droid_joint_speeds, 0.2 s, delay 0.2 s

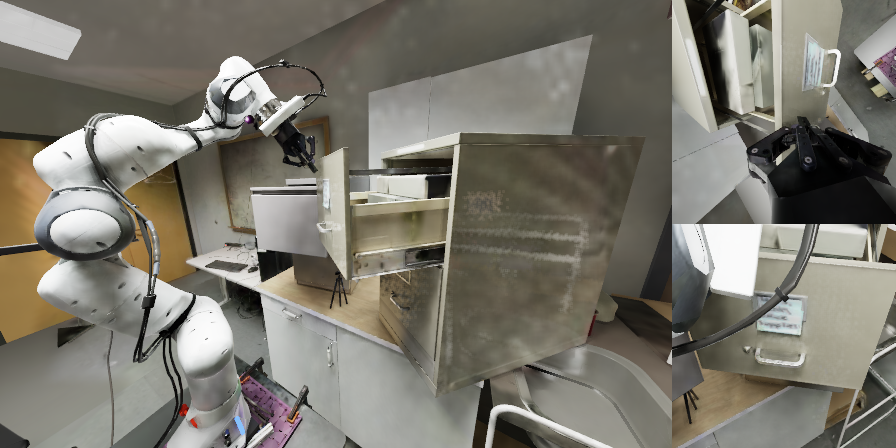R joints -17 -37 7 -95 -14 90 -61, 358 -111 712, 44 -40 -80, -58 56 -60, 0. Camera -182 -539 686, 82 53 -23, 53 -84 -4

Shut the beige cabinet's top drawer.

[-0.02, 0.10, -0.06, -0.03, -0.06, 0.25, -0.03, 1.00]
